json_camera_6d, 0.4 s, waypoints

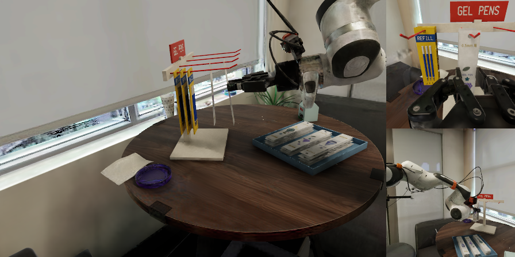R 106 -118 698, -95 12 27, 21 -39 90, 32. Camera 386, -9 -91 -39
{"arm": {"position": [0.106, -0.118, 0.698], "rotation": [-0.211, -0.912, -0.351, 0.210, -0.393, 0.895], "gripper": 0.032}}

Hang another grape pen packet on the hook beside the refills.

{"arm": {"position": [0.083, -0.119, 0.706], "rotation": [-0.088, -0.917, -0.389, 0.197, -0.399, 0.895], "gripper": 0.000}}
